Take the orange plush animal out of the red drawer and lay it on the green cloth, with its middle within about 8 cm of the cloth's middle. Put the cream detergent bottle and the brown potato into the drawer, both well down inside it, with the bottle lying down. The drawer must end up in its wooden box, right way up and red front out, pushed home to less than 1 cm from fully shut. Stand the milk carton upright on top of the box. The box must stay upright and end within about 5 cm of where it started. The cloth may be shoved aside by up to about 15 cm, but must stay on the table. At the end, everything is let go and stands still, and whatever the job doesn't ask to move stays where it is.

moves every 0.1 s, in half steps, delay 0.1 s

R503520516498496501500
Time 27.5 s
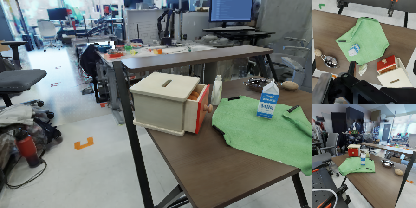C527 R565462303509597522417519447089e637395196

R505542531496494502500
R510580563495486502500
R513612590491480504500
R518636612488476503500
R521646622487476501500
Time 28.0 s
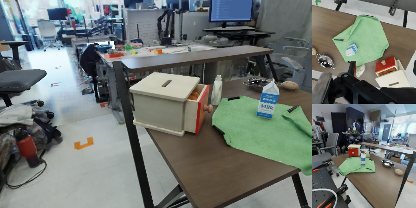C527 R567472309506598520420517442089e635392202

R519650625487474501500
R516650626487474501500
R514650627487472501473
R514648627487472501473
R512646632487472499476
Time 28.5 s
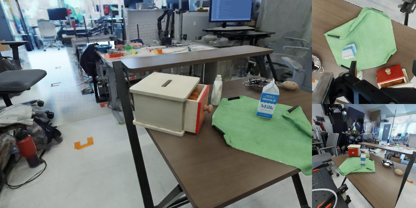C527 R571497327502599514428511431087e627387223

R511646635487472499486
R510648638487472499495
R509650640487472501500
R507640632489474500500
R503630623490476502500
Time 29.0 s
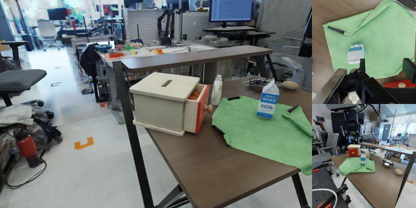C527 R576526348501600505442504418062e616393256

R498602601493482503500
R495578583495486504500
R493544558497492503500
R491520539500494504500
R490504526
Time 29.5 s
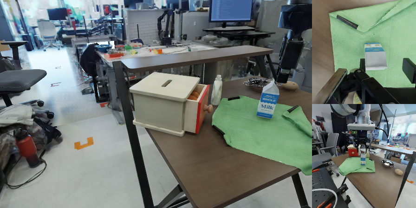C527 R577543361502600499450500413062e612404276

R493496518
R494496516
R495496513
R496498511
R499502507
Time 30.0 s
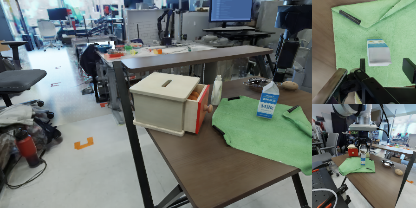C527 R576543363500600500451500413062e611405277

R499504503
hold
hold
hold
hold
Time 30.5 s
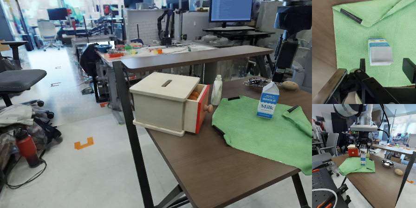C527 R576543364500600500451500413062e611406278

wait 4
R498518501
R496538502
R496556502
R495568504
R496564506
R497556508
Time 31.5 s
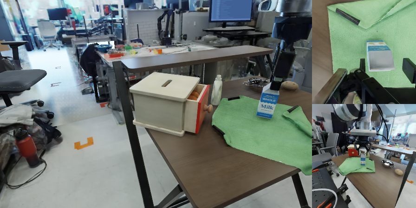C527 R576550363499600499452499412062e610408281

R498536510
R499518512
R499506512
R500502509
R501500506
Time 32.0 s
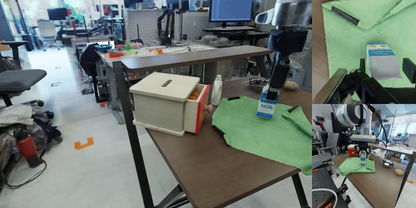C527 R575555364499600498452498413062e609412284

R501502506
R502502504504498498460
R502502504503498497460
R503504501501498497460
R502502499501500497460
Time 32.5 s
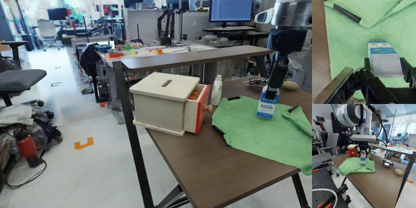C527 R575555364499600500452499412045e609412284

R502502499501500497460
R502502499501500497463
R502502499501502497463
R502502499500502500463
hold
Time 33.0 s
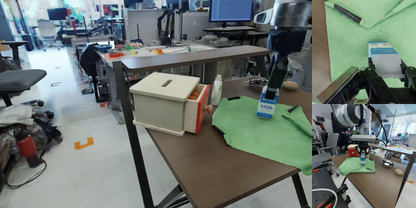C527 R575556364500600500452500412038e609412284

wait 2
R502474499
R502448499
R491410500
R483376496
R444354492497498499490
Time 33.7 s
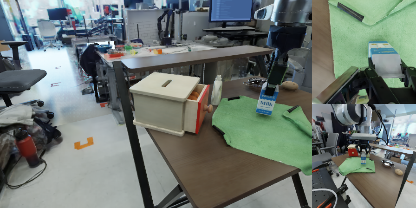C527 R575552366500600502452501412038e609410283

R407346486
R366360484496494500490
R344378483494494501490
R336402489493494499490
R334418494495496498490
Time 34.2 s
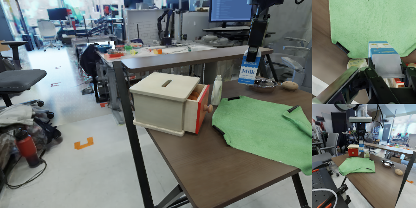C527 R555528366499600503454502411038e606405275

R331430504495496498490
R329440509495496498490
R325448515495496498490
R323452519495496498490
R327460519494496496490
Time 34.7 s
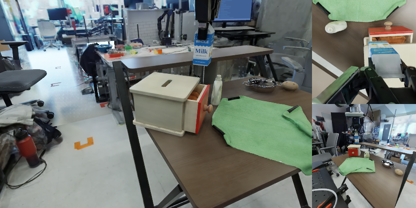C527 R523516365499600503456502410038e596410276

R332468519494496496490
R366500519495498498490
R398528521
R443558519
R472572516
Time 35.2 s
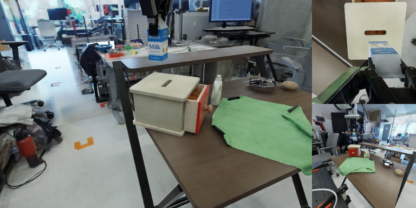C527 R496515366500600502458502409038e582426282

R490562511
R491544510
R491526508
R492514508
R494500507
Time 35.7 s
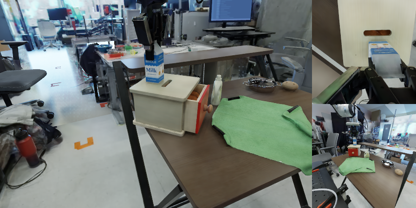C527 R495529367501600500458501409038e579435285

R494496507
R495496504
R495496504
R495496504
R495496504
R495496504499498503523
R495496504499498503523
R496496502498498501523
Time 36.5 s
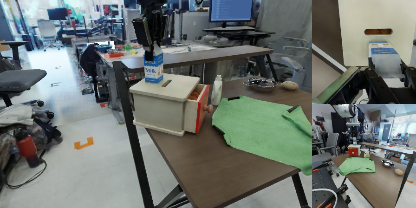C527 R494529368501600500458501409041e578436285

R498496501498498501516
R499496498500498500507
R501494497
R503496497
R503496497
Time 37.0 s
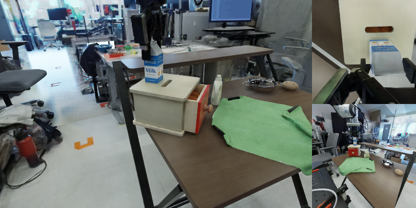C527 R494529368500600500458500409061e579437286

R503496497
R503496497
R503496497
R505498496
R505498496
R505498496
R505498496
R505498496
R503498497
R503496497
R503496497
R501498497
hold
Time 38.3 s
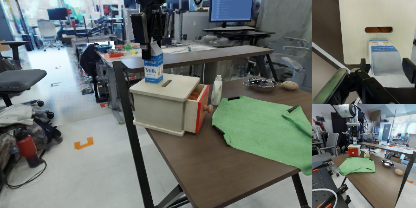C527 R494529368500600500459500409061e579436286

hold
hold
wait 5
R523494492
R545490483
R572488471
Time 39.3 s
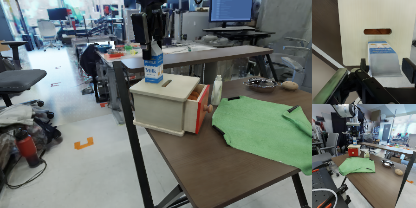C527 R495529367501600500459500409061e580434285

R593488464
R608512453505500511500
R615534443509500520500
R623566431511500530500
R627584421512500536500
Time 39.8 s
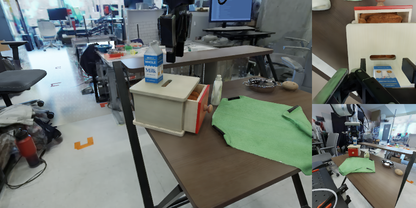C527 R509529364499600503459502409061e588421282

R621584421512500536500
R610574426513500534500
R580550443512500527500
R554530459510500524500
R523508477507500516500
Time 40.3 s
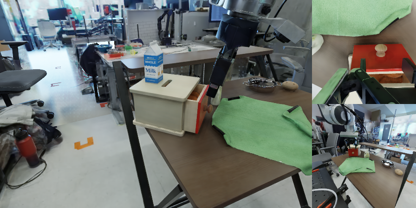C527 R532548351479597510459500409061e602410280

R501492493505500511500
R488484503504502509500
R482482508503502507500
R482486508503502507500
R484488509503502507500
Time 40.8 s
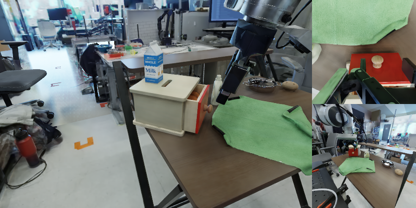C527 R536549348476597511459500409061e605409280

R488492507501502506500
R494496507
R498500505
R498502505
R496502502
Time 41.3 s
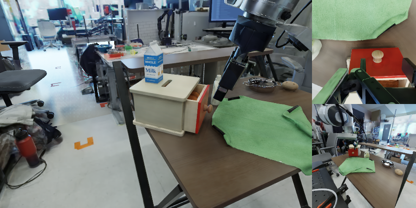C527 R534548349474596512458500409061e606408280

R494502501
R496502502
R496502502
R497502503
R497502503
R497502503
R499502503
R499504503
R498504501
R498504501
R498504501
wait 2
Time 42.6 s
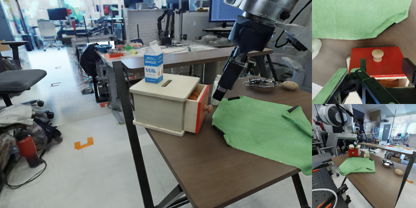C527 R534548350473596512458500409061e606409280

hold
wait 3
R497514503502498499500
R494530507502496499500
R489546509
R487560515
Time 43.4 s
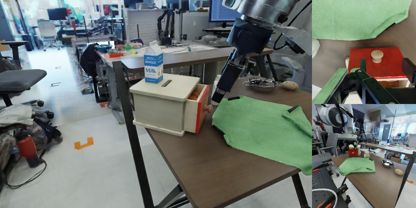C527 R533549349473596511458499409061e605410281

R488560516
R488556516
R489546516504496498482
R490536517504496498482
R494522516504496500484
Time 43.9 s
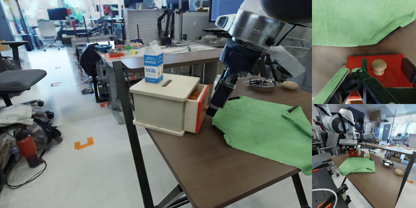C527 R531559350473596510459498409053e602416286

R497512514504496500495
R500504511506498499500
R502500510
R503500507
R503500507
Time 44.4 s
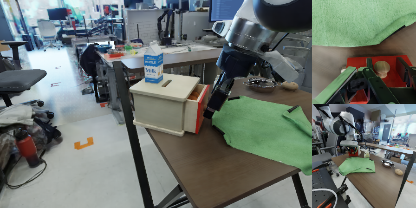C527 R530561351473596510459498409043e601419288

R503500503
hold
hold
hold
hold
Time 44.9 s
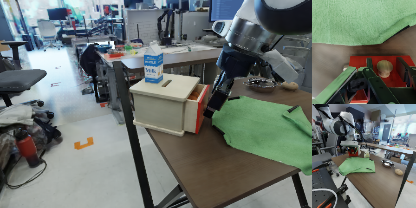C527 R530561352473595512460501408043e601419288

hold
hold
R504500498498500501460
R502500499500500500460
R502498499500500500460
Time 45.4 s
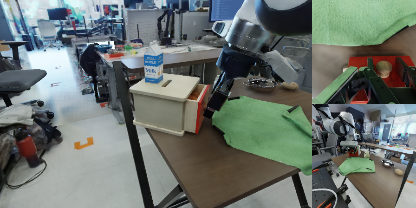C527 R530561352473596512460500408035e600419288

R502498499500500500470
R502498499500500500477
R502498499500500500477
R502498499500500500477
hold
R505498498
R507496497
R511496495
R515496494
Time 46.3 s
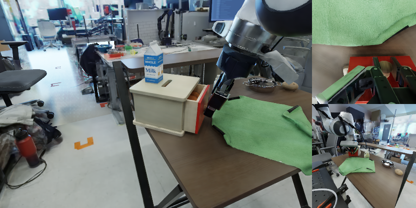C527 R530561352473595513460501409024e600419288

R515496494
R513494494
R510494493
R508494494
R507494495
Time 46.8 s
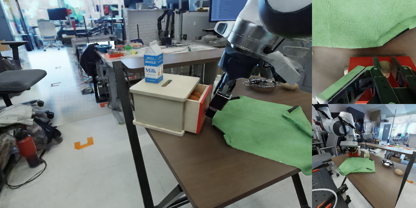C527 R531562352473595513459501409024e601419288

R507492495
R505492496
R502492495
R498492496
R497492499
R496494500
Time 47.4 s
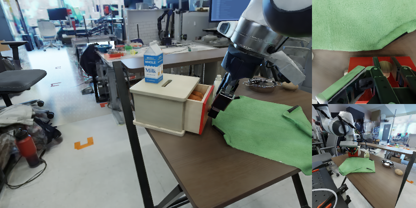C527 R533562351473596513459500409024e602418287

R496496502
R496496502
hold
hold
hold
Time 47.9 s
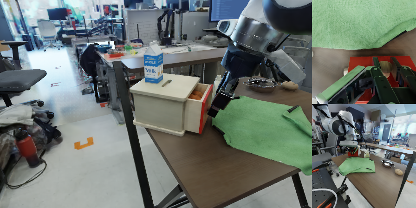C527 R532561351473595513460501409024e602418287

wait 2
R505502498
R513502494
R520502491
R527502488
R530502485
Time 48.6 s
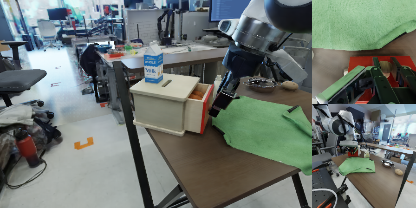C527 R533561351473596512460500408024e602417287

R532502484
R531502482502500504490
R533506481502500505490
R537506480505500507490
R540508481505502507490
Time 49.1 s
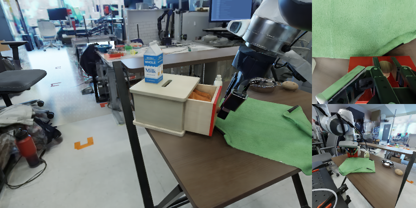C527 R538561348472596511461499408024e606416287

R541506478504502505490
R541506478
R533506481
R530506483
R526506484
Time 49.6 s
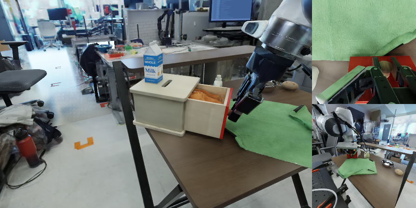C527 R544561346471595511460499408024e611415288

R527506486
R525506487
R516510491506502504490
R506514493507502506490
R500514496505502507490
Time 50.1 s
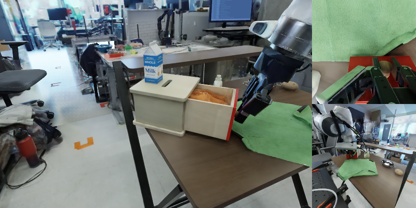C527 R547561344470595512460499408024e613414288

R498514496505500507490
R497514499504500505490
R497516499504500505490
R496516500
R496516500
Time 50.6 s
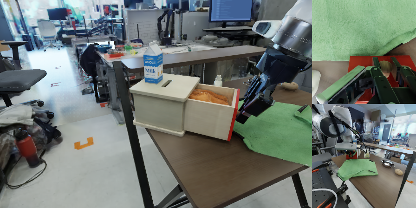C527 R548561344469594513461500408024e614414288

R496516500
R497514499
R497512499
R499510498
R501510497
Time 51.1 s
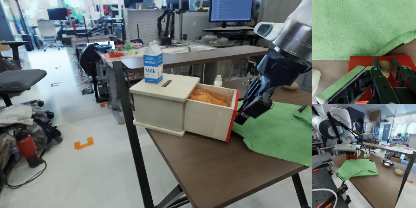C527 R547562344467593515460501408024e614415289

R501508497
R501508497
R501508497497500499540
R501508497497500499540
R501508497497500499540
R501504502497500499533
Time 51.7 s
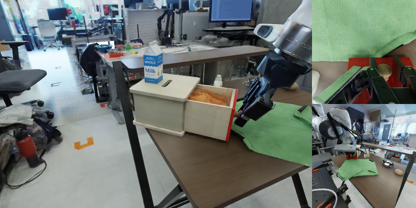C527 R547563343467593514460500408037e614416289

R501496508500502500524
R500492511502500499515
R500492509502500499506
R500494504
R500496500
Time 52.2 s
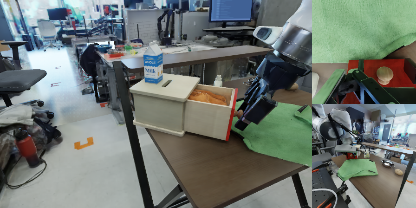C527 R547564344467593514460500408066e614416290

R501496497
R501496497
R501498497
R501498497
R503498497
R504498498
R504498500
R506498499
